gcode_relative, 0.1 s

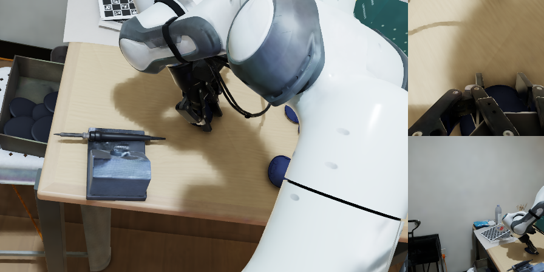R 510 -253 14, -50 -42 -76, -63 77 -1, 43. Camera 39 193 867, 42 -40 -82, -34 -90 26

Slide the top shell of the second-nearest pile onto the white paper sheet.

G91 G1 X10.4 Y7.1 Z0.1 A-0.2 B0.2 C2.4 S42.3
